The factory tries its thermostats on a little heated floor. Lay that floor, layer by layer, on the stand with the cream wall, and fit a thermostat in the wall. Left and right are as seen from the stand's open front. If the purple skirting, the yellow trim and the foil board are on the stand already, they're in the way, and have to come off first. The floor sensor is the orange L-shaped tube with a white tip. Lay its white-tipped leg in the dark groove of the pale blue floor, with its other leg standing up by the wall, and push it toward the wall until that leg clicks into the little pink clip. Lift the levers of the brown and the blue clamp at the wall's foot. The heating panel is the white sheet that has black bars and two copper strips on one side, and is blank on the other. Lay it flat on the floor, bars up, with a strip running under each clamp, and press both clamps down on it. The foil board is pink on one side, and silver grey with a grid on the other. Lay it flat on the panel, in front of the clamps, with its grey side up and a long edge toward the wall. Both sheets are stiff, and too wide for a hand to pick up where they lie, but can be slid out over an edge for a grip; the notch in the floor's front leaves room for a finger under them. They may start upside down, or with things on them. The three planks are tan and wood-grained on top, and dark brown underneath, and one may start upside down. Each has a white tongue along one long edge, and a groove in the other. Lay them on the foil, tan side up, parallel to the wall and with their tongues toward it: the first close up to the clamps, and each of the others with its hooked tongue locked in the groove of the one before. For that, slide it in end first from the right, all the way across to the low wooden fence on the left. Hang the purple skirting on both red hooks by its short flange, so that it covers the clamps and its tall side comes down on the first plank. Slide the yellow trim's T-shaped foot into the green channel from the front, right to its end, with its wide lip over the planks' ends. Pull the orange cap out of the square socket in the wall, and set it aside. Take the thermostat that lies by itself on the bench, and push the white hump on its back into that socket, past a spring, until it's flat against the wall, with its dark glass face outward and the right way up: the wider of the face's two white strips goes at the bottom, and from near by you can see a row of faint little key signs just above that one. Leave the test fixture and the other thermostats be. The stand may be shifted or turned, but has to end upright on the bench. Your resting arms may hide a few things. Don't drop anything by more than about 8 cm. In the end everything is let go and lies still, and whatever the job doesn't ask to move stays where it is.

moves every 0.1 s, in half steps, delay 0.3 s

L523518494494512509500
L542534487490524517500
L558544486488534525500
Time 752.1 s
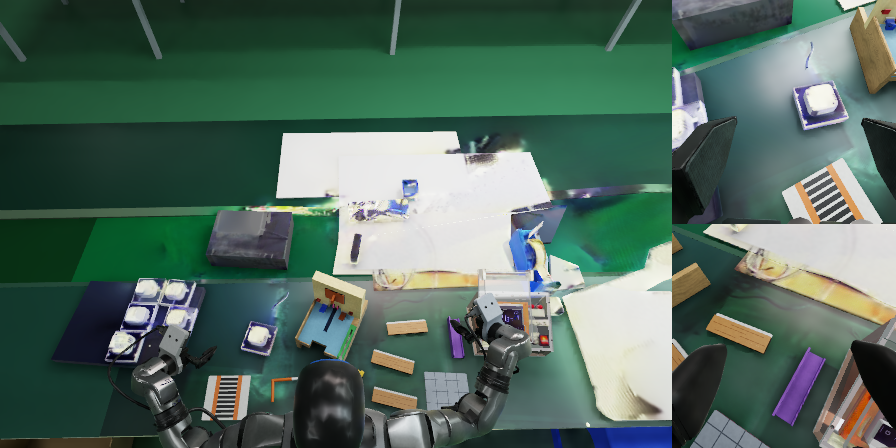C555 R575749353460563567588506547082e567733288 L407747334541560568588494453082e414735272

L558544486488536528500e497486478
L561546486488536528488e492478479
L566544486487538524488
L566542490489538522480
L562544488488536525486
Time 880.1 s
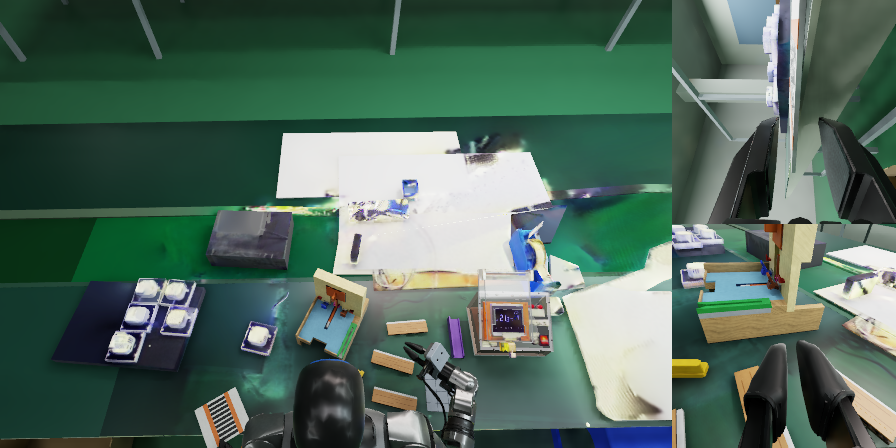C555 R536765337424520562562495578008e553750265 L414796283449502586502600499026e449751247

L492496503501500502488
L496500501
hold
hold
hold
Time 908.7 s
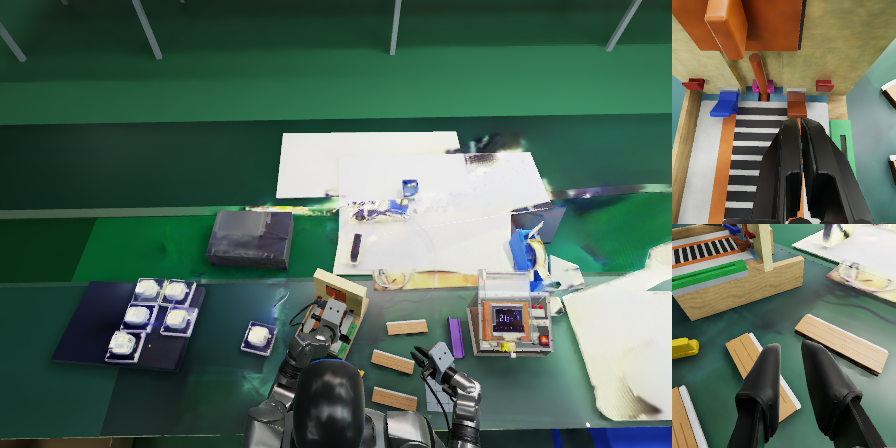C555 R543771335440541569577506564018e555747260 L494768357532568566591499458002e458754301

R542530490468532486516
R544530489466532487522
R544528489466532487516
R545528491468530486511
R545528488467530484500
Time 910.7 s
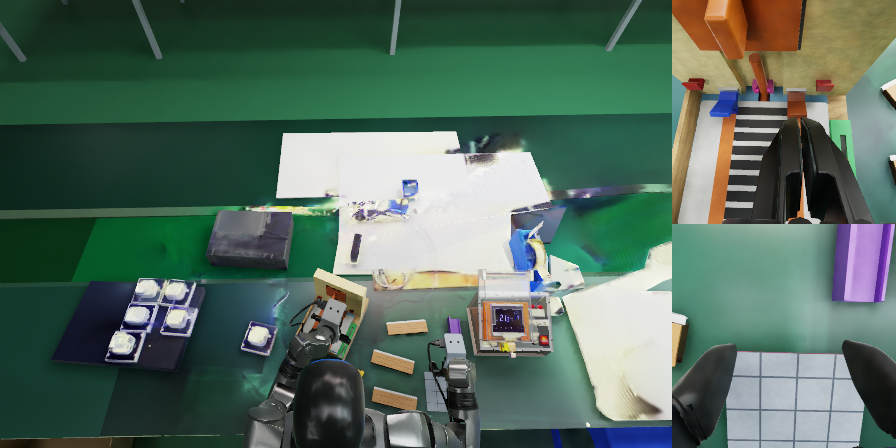C555 R568789328499594535600502497069e560746278 L494768357532568566591499458002e458754301

R508498501
R508498501
R506498501
R504500499
hold
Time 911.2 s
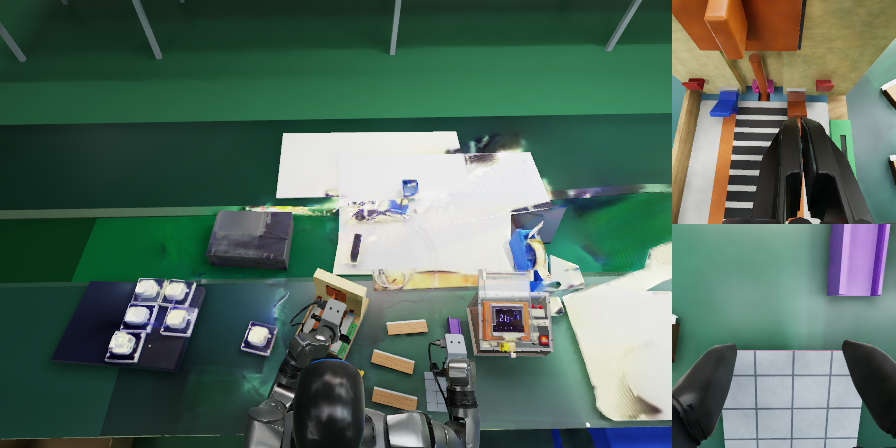C555 R569790328501594533600501496069e560746278 L494768357532568566591499458002e458754301

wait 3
R501514502
R503530500
R500534497499500498500
R497532492496500501500
R495518493
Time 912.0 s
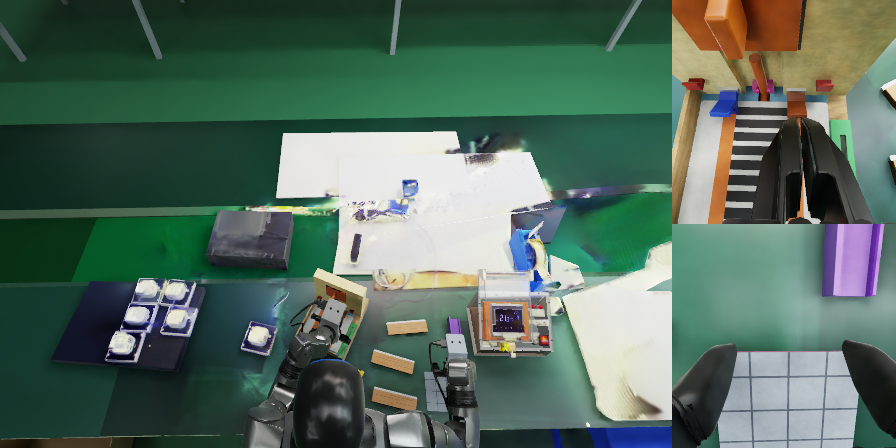C555 R570791328502594533600499495069e560746278 L494768357532568566591499458002e458754301

R497510495
R496508483
R496510466497502502500
R495508455
R495508447495506503500
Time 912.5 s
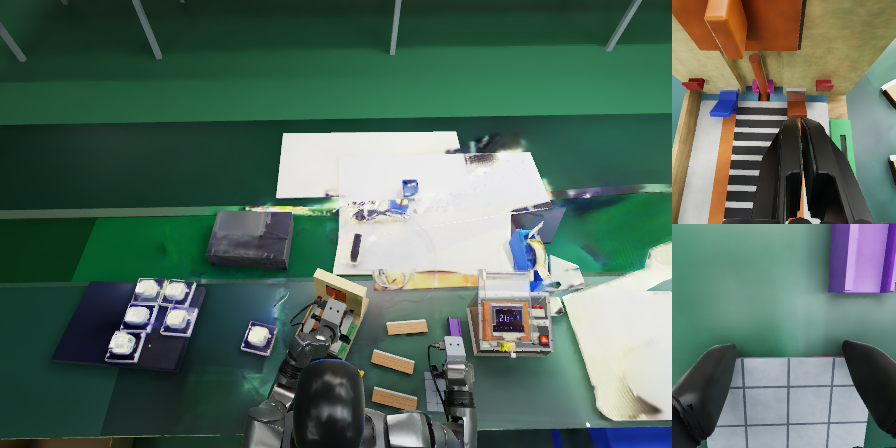C555 R570795327503595532600499495069e559747277 L494768357532568566591499458002e458754301

R492506447497506502500
R492506447495506503500
R493506444495506503500
R493506444496506505500
R493506444496506505500
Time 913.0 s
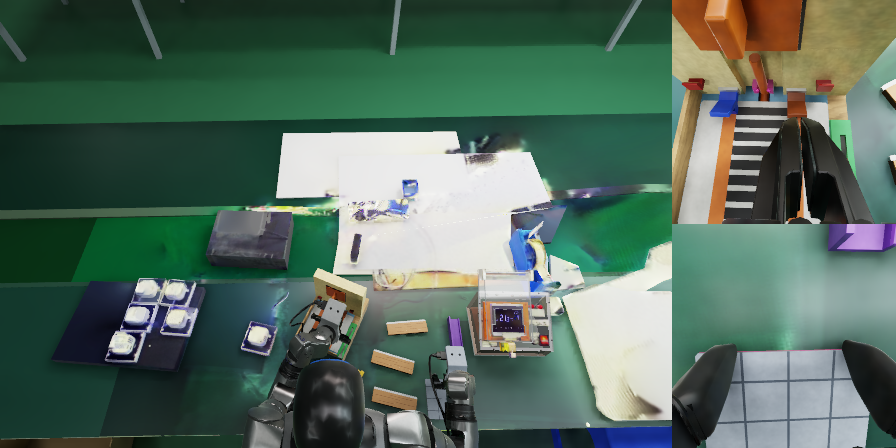C555 R570795320504594533600498495069e558747270 L494768357532568566591499458002e458754301

R491506445496506505500
R491506460496506505500
R492506474496504505500e501490480
R493506483495504503500e505490489
R493508483496502505500
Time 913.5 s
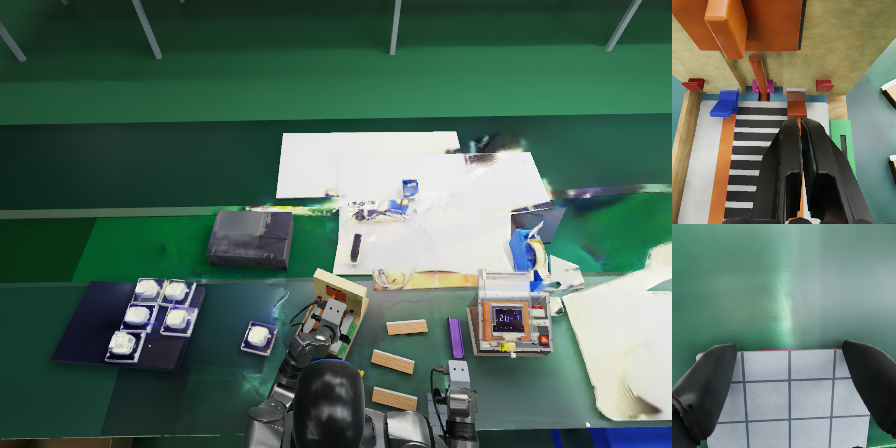C555 R570795311505594533600498492069e556747262 L494768357532568566591499458002e458754301

R494508487496502505500
R494494492498502504500
R496482498
R497470507501500502500
R500464514504498499500
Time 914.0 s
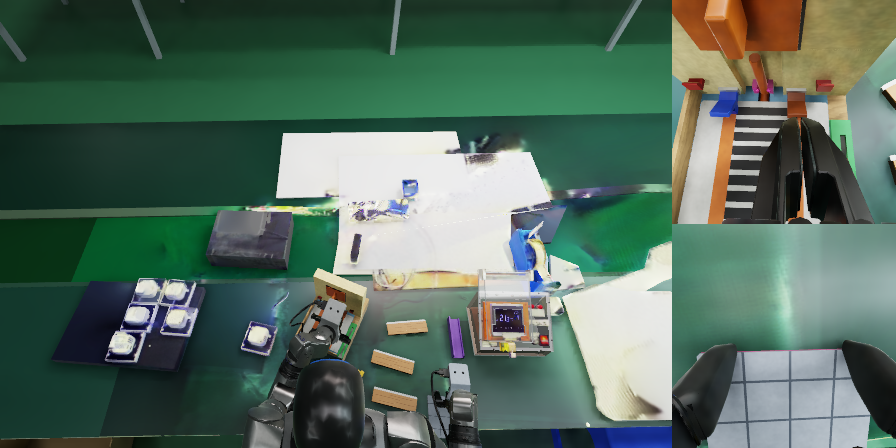C555 R570795310505594532600498491069e557745260 L494768357532568566591499458002e458754301

R500474510
R499486506
R500496500
hold
hold
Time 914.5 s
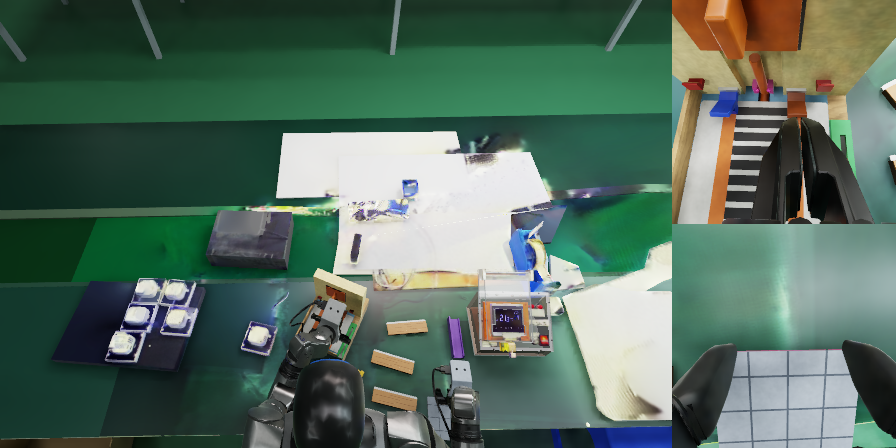C555 R570790310505595532600498491069e558745261 L494768357532568566591499458002e458754301

hold
hold
hold
hold
hold
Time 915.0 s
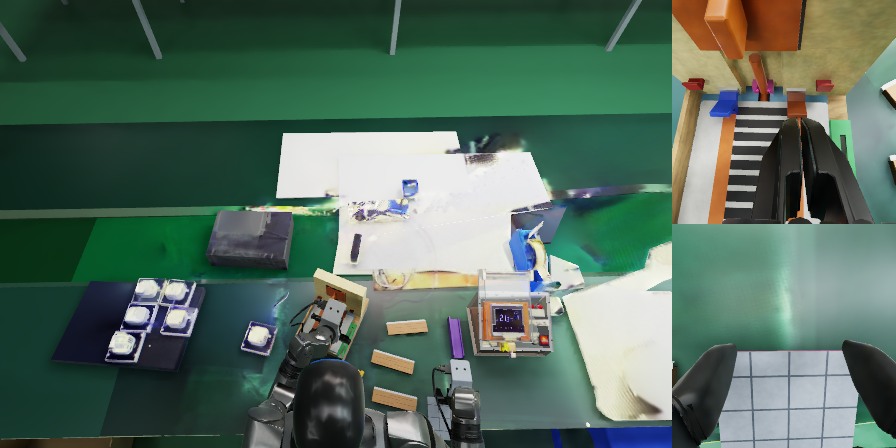C555 R569790311504595532600499491069e558745261 L494768357532568566591499458002e458754301

hold
R499498481507498485500
R499498464513494469500
R497496458518490460500
R498492465521486456500
R494492467522484458489
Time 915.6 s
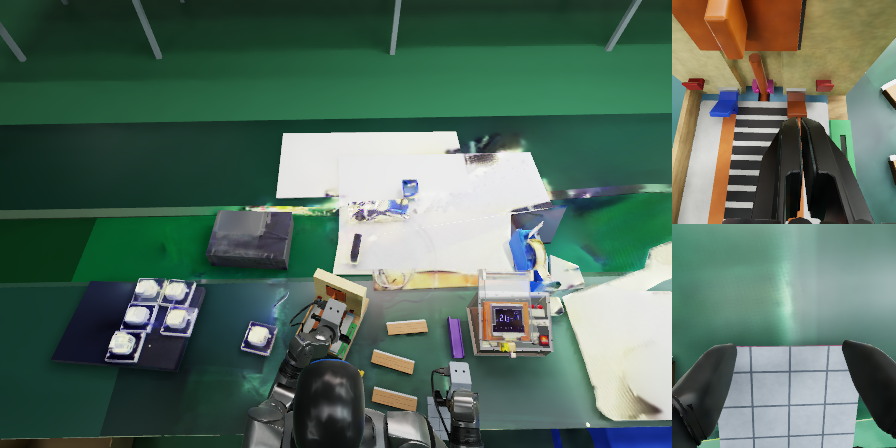C555 R569790308508594534599495491069e556744258 L494768357532568566591499458002e458754301

R493492469522484458489
R491492467522484458483
R489492466522484458488
R488496462522484458483
R485498462520484459489
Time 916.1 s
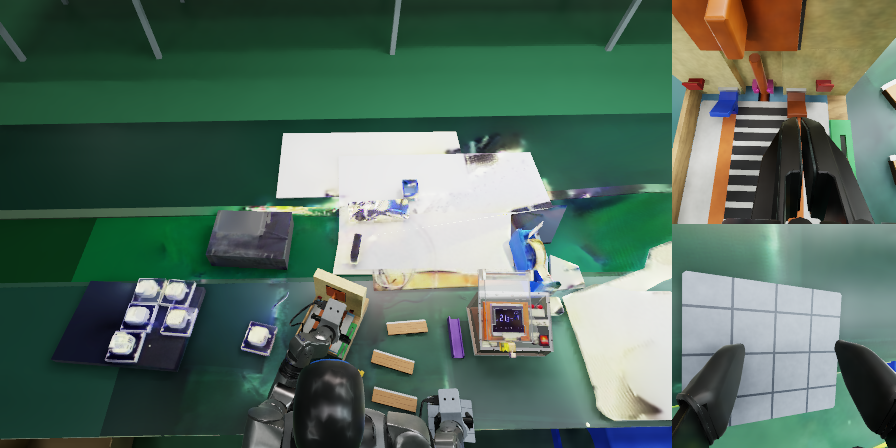C555 R570790296534582546593464496056e544736239 L494768357532568566591499458002e458754301

R483500458518484460484
R482500454517486461488
R482502449516486460493
R482504449514486461500
R480506451512486462500
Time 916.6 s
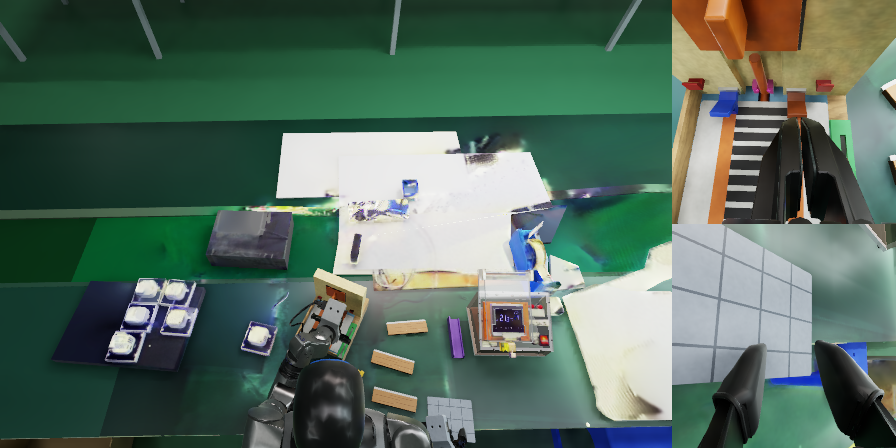C555 R570788287553559560576435497029e534727231 L494768357532568566591499458002e458754301

R479508456511486463500
R480512461508488463500
R479514463505488462500
R478518472501488463500
R478520479498488462500
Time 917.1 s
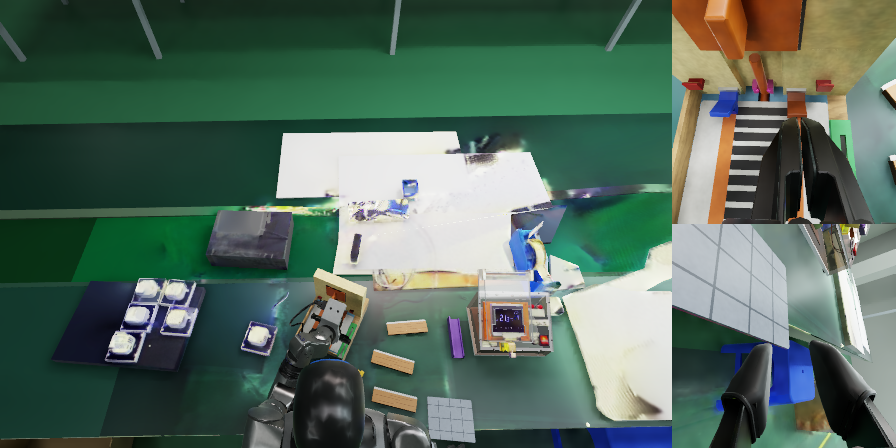C555 R569787279562531572551414493025e531731232 L494768357532568566591499458002e458754301

R479524491494490463500
R480526499489490466500
R481524501489492474500
R483520500490494478500
R484520499490496482500
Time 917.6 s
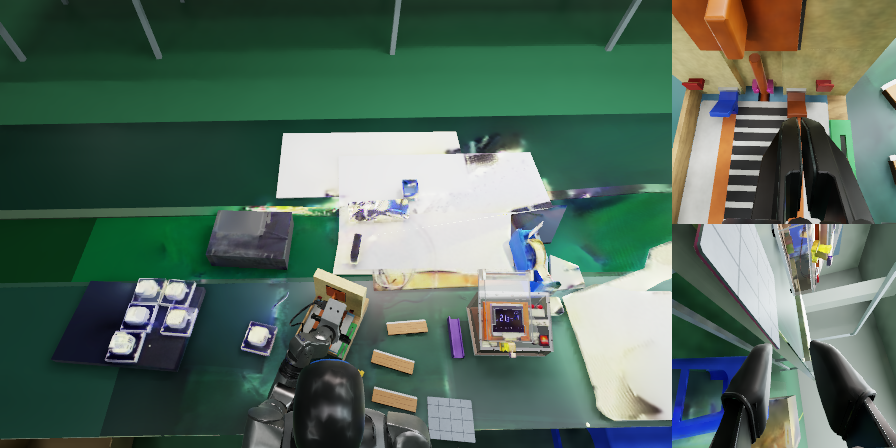C555 R568789278562507578522403492025e532741238 L494768357532568566591499458002e458754301

R486518500490496485500
R487518499491496487500
R486518500492496486500
R486516498493496490500
R487512492492498496500
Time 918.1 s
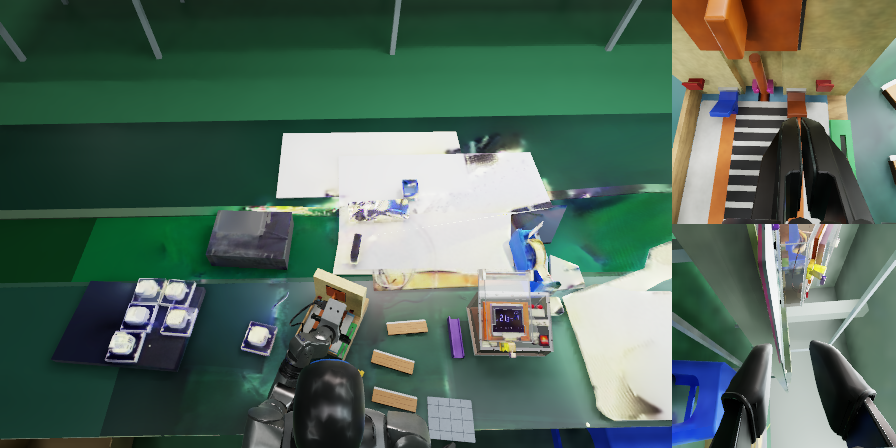C555 R566792281560499580505400495025e532747244 L494768357532568566591499458002e458754301

R489508491493498500500
R490508492
R488508494
R489508491495498503500
R489506495
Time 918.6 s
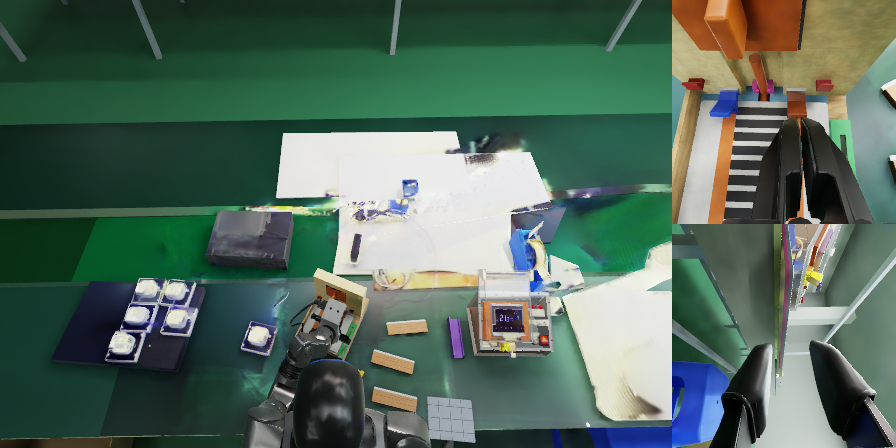C555 R566793282559496581498400497025e532750247 L494768357532568566591499458002e458754301

R492506496
R496504498
hold
Re490502500
Re490502500
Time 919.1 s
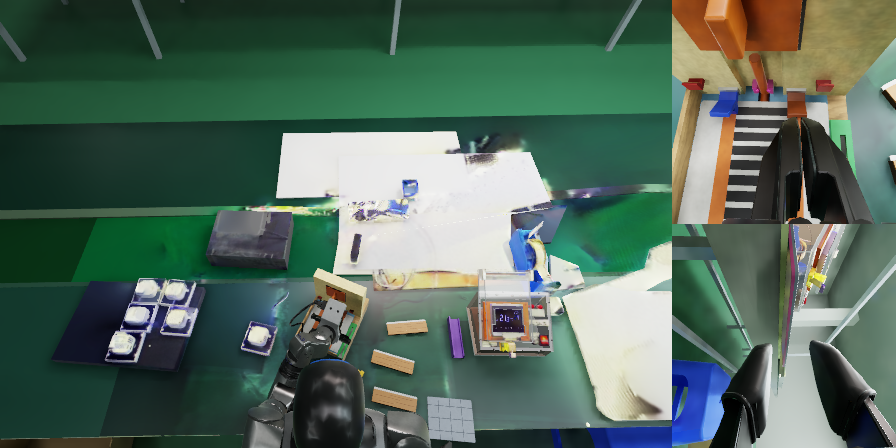C555 R565794281558498581499400499025e532750247 L494768357532568566591499458002e458754301

hold
R504500499
hold
hold
hold
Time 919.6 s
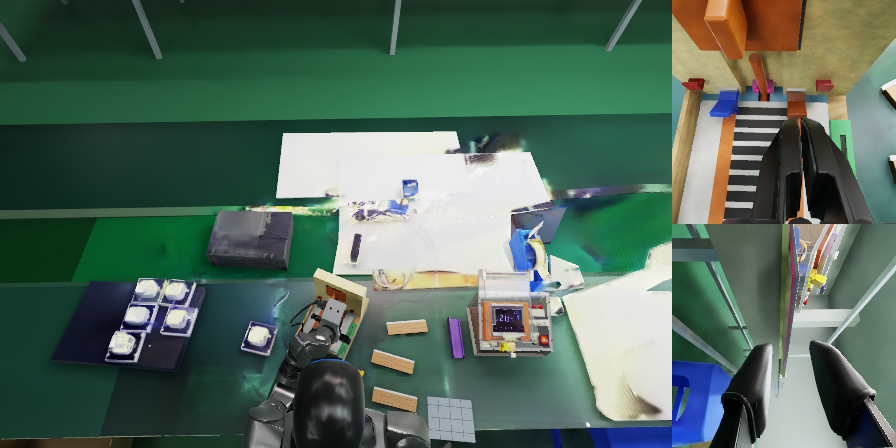C555 R565794281558499582499400499025e531750247 L494768357532568566591499458002e458754301

hold
hold
R508500511
R514500520
R517496525
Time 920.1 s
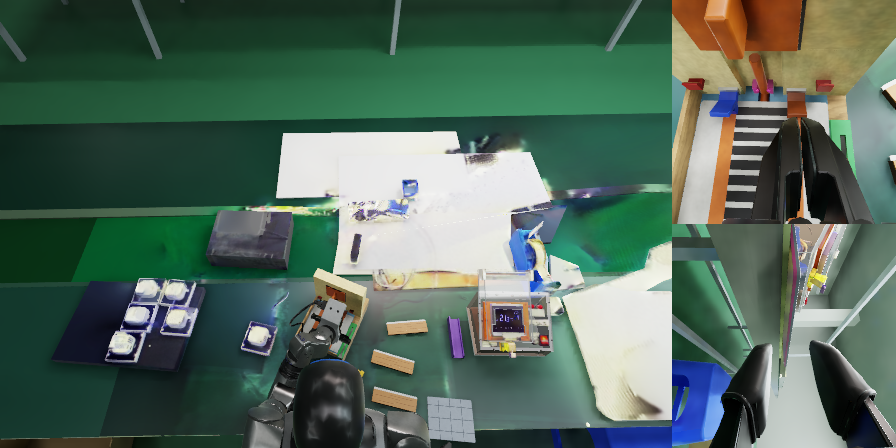C555 R565794281558499582499400499025e531750247 L494768357532568566591499458002e458754301

R518496519
R516496516
R514498512
R515496514
R515496514
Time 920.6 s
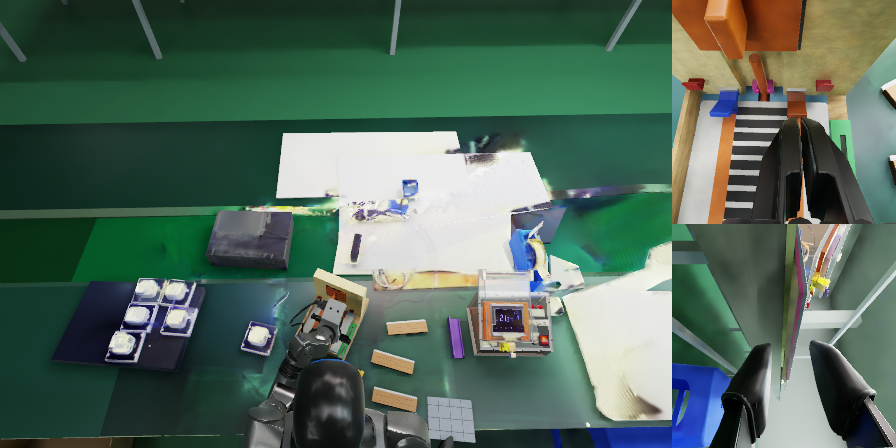C555 R567794285557499582500400499025e532750247 L494768357532568566591499458002e458754301

R515496514
R511496509
R508496504
R506496501500502497474
R506496501500502497474
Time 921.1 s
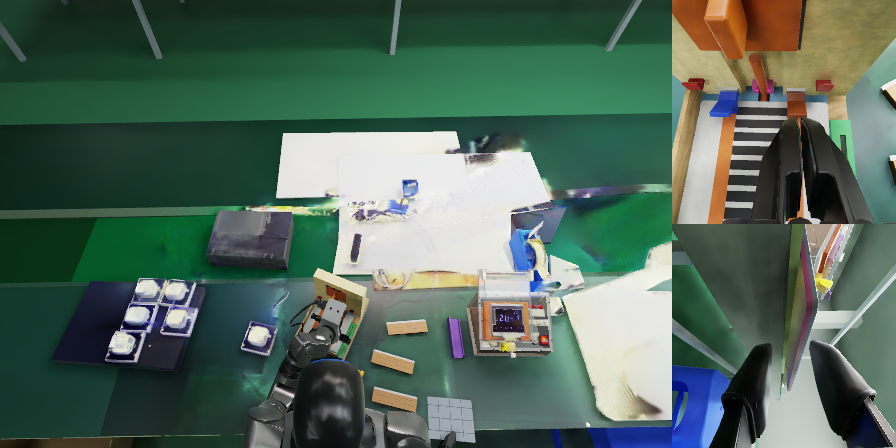C555 R569794287557500582500400499025e532750248 L494768357532568566591499458002e458754301

R506496501500502497489
R504496499
R503498500
hold
hold
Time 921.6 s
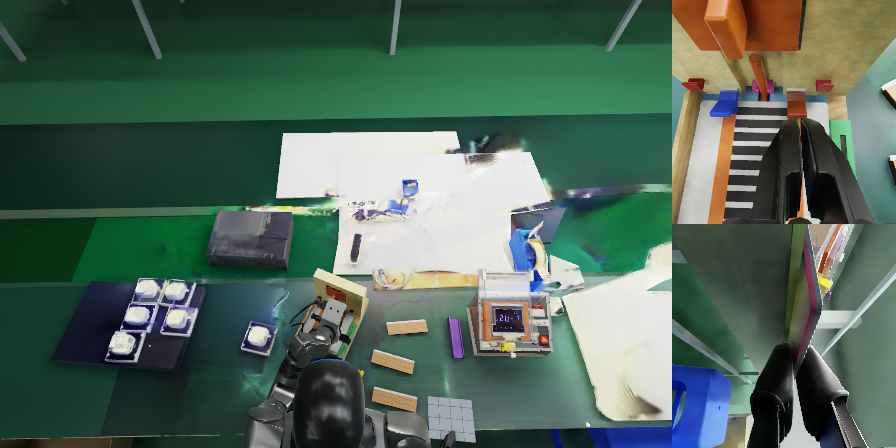C555 R569794288558500582500400500003e533750248 L494768357532568566591499458002e458754301

hold
hold
hold
hold
L494494492512510504500
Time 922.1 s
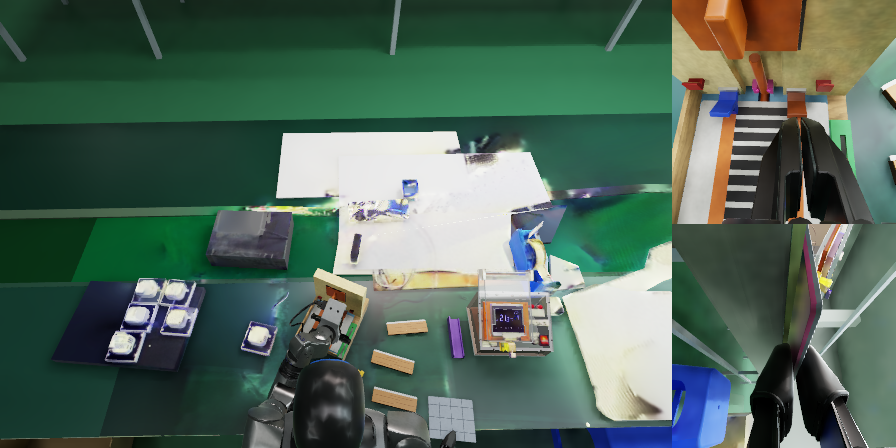C555 R569794288558499581499400499003e533751248 L494768357532568566591499458002e457754301

L489488484525520507500
L491478477533530509500
L498472477535532508500
R497478502500496500497 L497472478535530508507
R492458506500492500497 L494474477535530508507
R474450523503476500497 L492474479537530508509
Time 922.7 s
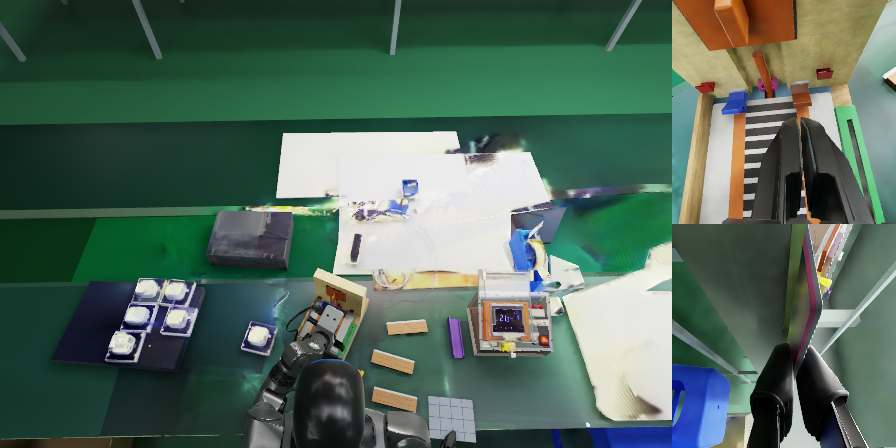C555 R569794288558499581499400499003e533750247 L492767354536561570585510448002e448754299

R455456541504462502497 L492472479537530508507
R445460543504452502497 L491472480536528506510
R443462540502452503497 L491470480536528506507
R442464539502452503497 L489470481539528507510
R442464539501452502497 L489470481539530507507
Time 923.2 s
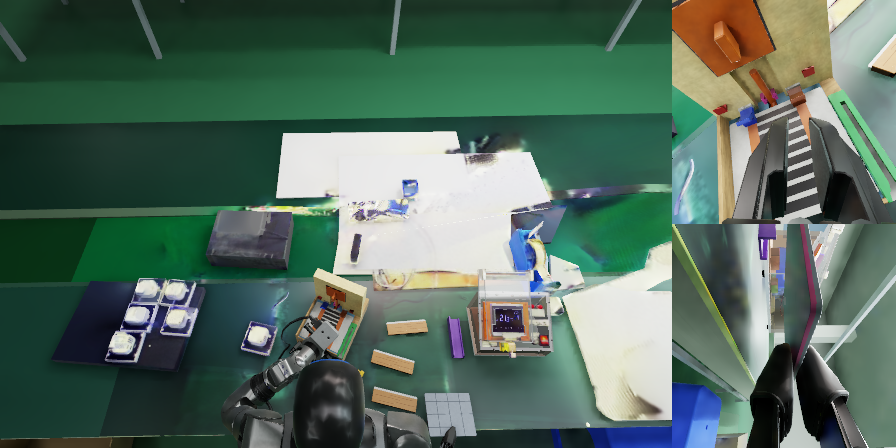C555 R566785290547498588498400498003e534744241 L489764349549547574569530434014e432749295

R440462537501452502497 L489470481540530508500
R440462537502452503497 L487470482539530510500
R442462536502452503497 L485472481539528510500
R443462533502452503497 L483474480539528510500
R443462530501454502497 L485476479539528510500
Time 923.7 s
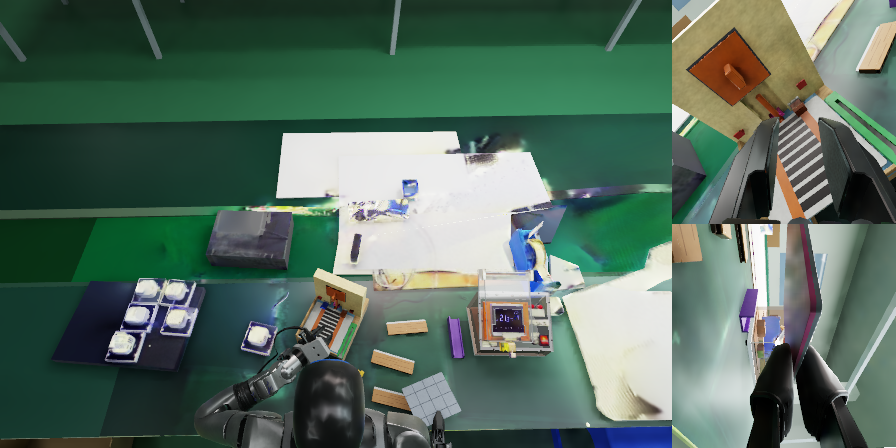C555 R556777299512496599499400496003e540737238 L486759344563531571551552431025e420742289

R441462531501454502497 L485476479539530510500
R444460532503454500497 L483476480537530511500
R446460531503454500497 L481476479538528512500
R449460531503454500497 L481476479538528512500
R447458532504454502497 L479478481538528512500
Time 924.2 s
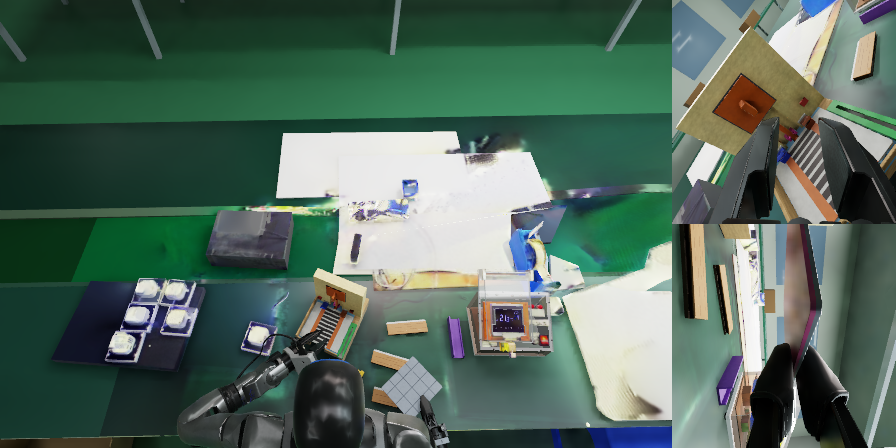C555 R544768306477495597501400495003e549732239 L483755339577518562533572438025e415734286

R447456532504454502497 L479478481538528512500
R448456534504456502497 L479478481538528512500
R446456535504456502497 L479476481540528511500
R445456536502456503497 L479478481540528511500
R440458537501456502497 L477478482538526512500
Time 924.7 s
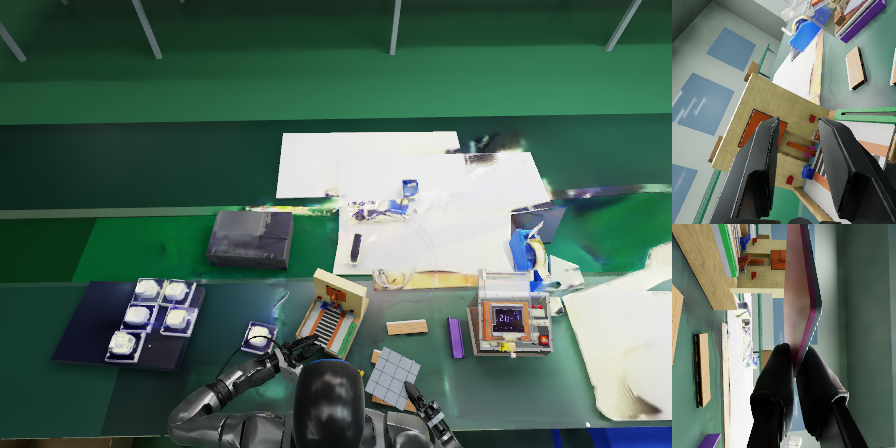C555 R533760313443494582502400494003e558729246 L480751334588510546514588454025e412728285

R438458536501456502497 L477480482538526512500
R432460535502458503497 L476480483535526512500
R431464534500460503497 L477480484535524512500
R447476522498472504497 L481486491526516509500
R450480523497472502497 L483486493524514510500
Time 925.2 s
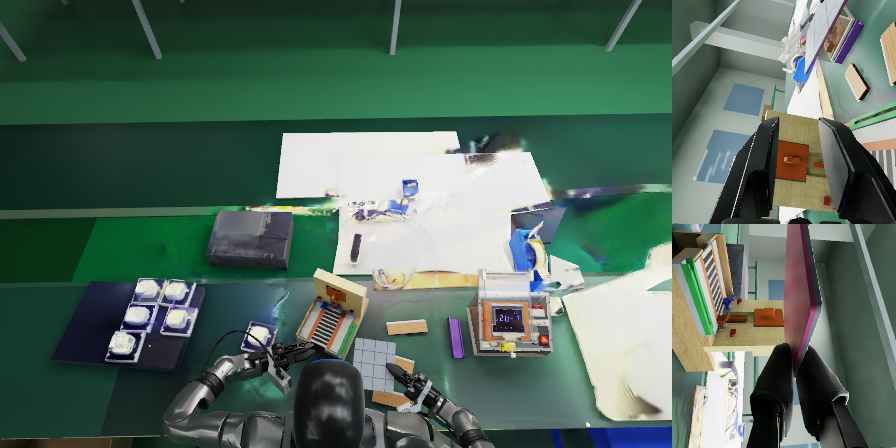C555 R520752322419493558503400492003e566730260 L477746329596506527500598478025e411724286

R448480527498472501497 L484484494526514509500
R446478528498472501497 L484484494526514509500
R468490513496484501497 L486490500516508506500
R474490511497486502497 L487494506508502504500
R473484514501486502497 L490494510505498504500
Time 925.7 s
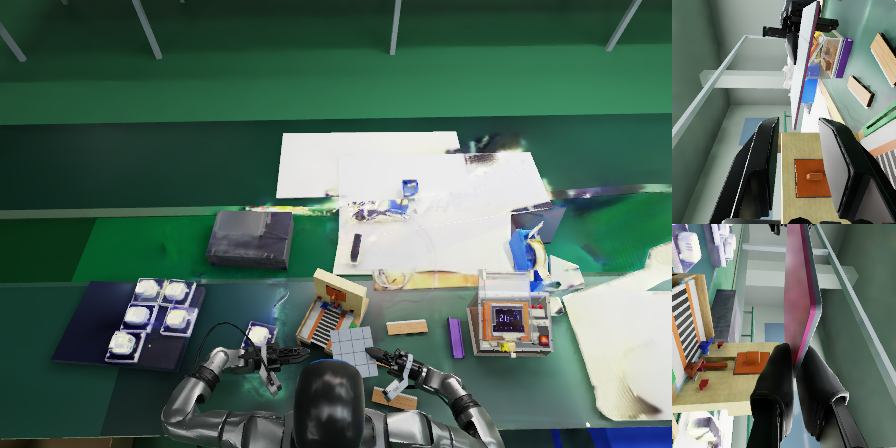C555 R507746329407492536506400492003e568734275 L475744325599507513493600497025e411722287

R470480516502486503497 L492494510504496502500
R476484512501488502497 L492494510
R480486509501490502497 L492494510
R482484510502492503497 L494496509
R484484509502492503497 L496496505
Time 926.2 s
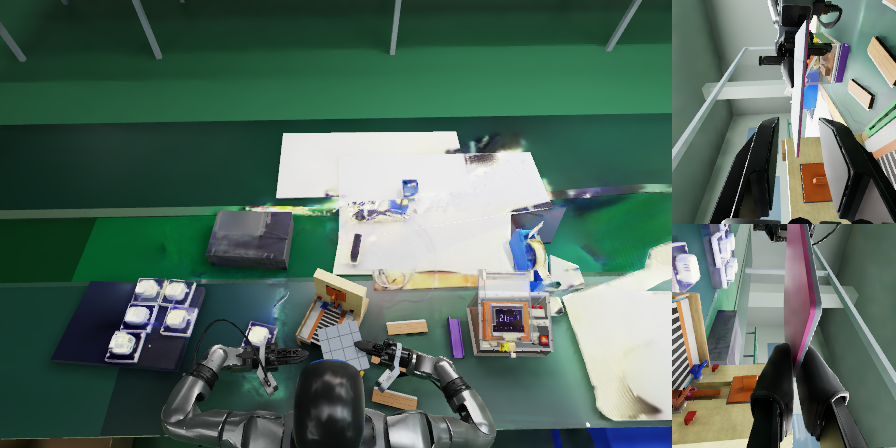C555 R501745332404493525506400495003e566737284 L474743324599509510491600502025e411722287

R485482510502492503497
R484482511502492503497
R487482509502494503497
R492484506
R497486502
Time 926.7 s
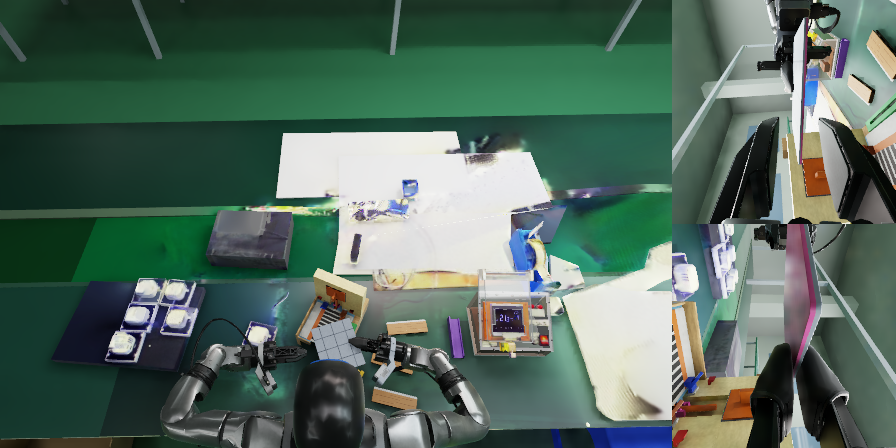C555 R497744333402493520506400496003e565738288 L473743325599510511490599503025e411721287

R498484504505498504497
R498484504505498504497
R498486504
R500490503
R500492503
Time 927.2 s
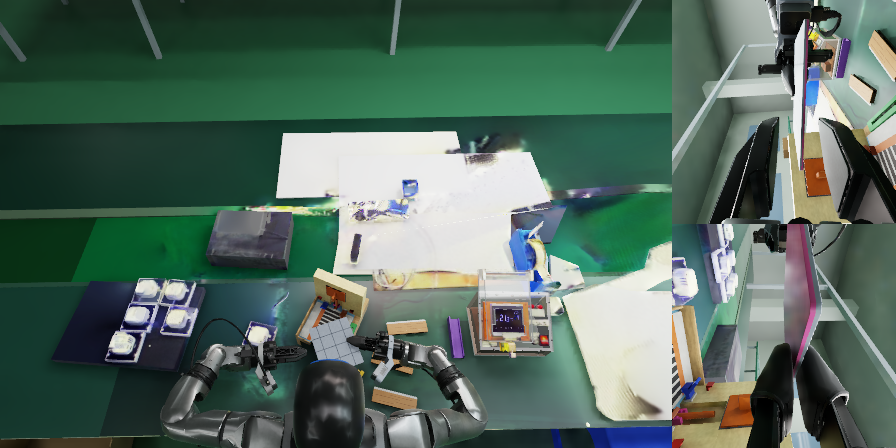C555 R496744334402493517507400496003e564738290 L473742325599509511491600503025e411721287

R500494500
hold
hold
hold
hold
